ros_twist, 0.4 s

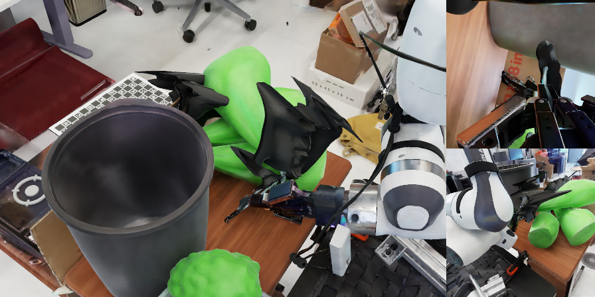R 462 18 115, 90 38 -20, 11 25 96, 4. Camera 208 462 821, 40 -54 -74, -80 -60 0

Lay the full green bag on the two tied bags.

twist: {linear: {x: 0.000, y: 0.000, z: 0.000}, angular: {x: 0.00, y: 0.00, z: 0.00}}
gripper: {position: 0.000}
